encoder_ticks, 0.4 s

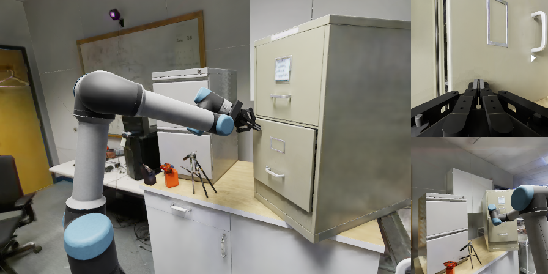R joints -201 -76 97 -165 -114 98, 672 -228 398, 54 -65 -54, -45 32 -83, 1. Camera -245 -558 594, 81 54 -23, 54 -84 -5
-244,1180,3151,173,752,3166,1

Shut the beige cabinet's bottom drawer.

-246,1190,3139,174,755,3163,0
